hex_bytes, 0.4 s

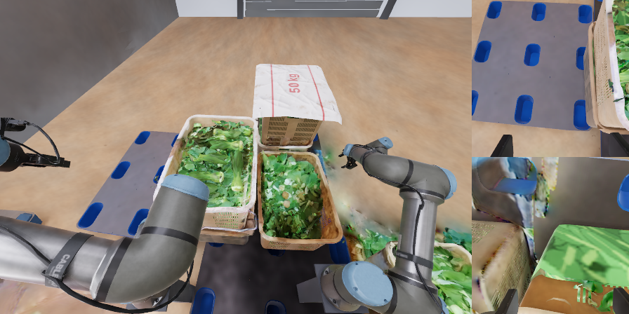R 726 1057 809, -41 89 22, -7 21 -98, 87. L -591 442 351, 0 88 48, 100 2 -3, 87. Camera 1452, -2 77 64, 100 3 0

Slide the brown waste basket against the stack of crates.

done
